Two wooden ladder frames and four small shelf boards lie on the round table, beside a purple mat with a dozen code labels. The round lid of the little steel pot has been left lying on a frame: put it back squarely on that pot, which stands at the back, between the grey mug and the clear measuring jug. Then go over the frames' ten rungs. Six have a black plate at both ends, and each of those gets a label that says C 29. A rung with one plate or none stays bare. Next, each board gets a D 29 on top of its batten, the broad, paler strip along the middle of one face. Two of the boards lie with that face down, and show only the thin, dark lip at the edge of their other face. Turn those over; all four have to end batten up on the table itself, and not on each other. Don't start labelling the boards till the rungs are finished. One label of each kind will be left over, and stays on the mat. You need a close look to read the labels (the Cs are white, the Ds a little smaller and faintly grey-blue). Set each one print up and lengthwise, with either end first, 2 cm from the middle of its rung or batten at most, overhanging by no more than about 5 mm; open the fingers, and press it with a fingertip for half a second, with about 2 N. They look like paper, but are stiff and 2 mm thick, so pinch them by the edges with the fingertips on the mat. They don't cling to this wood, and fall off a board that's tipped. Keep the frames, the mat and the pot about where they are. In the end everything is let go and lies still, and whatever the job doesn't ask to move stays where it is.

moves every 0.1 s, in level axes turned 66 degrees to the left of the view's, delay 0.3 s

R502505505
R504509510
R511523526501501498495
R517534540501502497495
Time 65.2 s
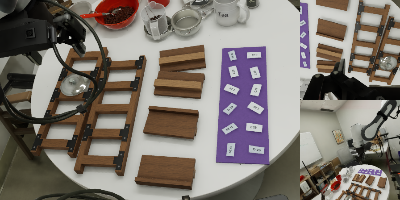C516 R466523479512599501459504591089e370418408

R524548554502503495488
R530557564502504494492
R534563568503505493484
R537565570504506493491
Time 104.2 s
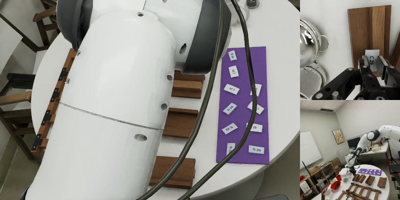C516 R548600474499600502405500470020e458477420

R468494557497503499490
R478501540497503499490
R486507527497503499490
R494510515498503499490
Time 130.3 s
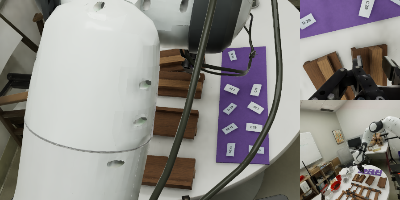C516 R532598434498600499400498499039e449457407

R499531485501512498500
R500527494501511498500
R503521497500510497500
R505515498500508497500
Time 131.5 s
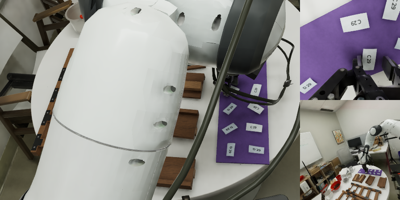C516 R532612419497600500401497517039e453464401

R502501498499503497500
R502500498500503498500
R502500498500503498500
R501500498500503498500
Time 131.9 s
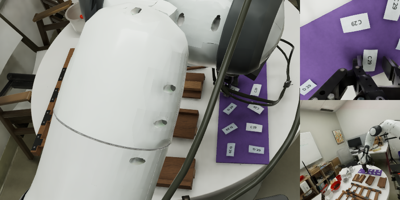C516 R532613419498600500401498517039e454465401

hold
hold
R497500499
R497499500
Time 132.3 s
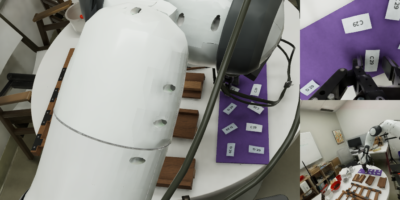C516 R533613419499600500402499519039e454465401

R497499500
R498499499
R499498499
R499498499
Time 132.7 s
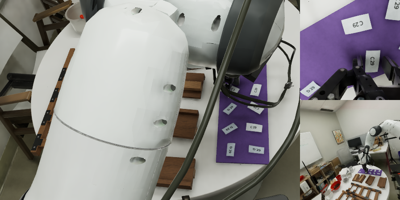C516 R533614419500600501402500521039e454465401

R499498499
R499498499499500500469
R499499499499500500469
R499499499500500500472
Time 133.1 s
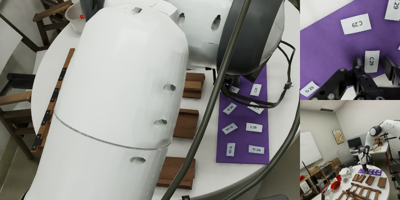C516 R533614419500600500402500520039e454465401

R498500500500500501482
R498500500500500501488
R498499500500500501488
R498491500500500501488
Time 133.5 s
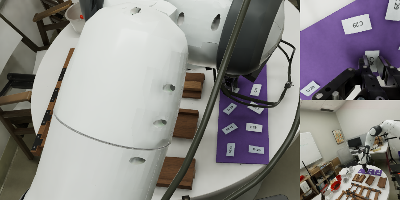C516 R533614419500600500402500520020e454465401

R498482500
R495461510
R492442519
R482444546500499501490
R473453569501498501490
R464473585501496502490
